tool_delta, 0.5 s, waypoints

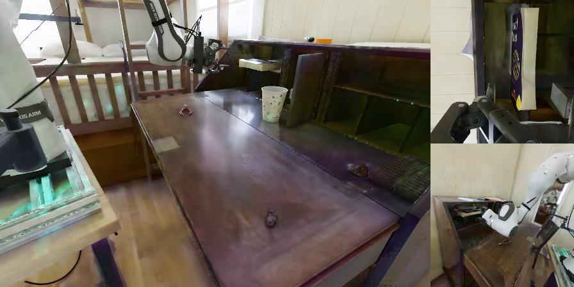R 58 97 1012, 94 7 34, -7 100 -3, 68. Camera 282, 0 47 88, 100 -1 0

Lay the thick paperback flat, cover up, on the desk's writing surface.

R495515622508499500501
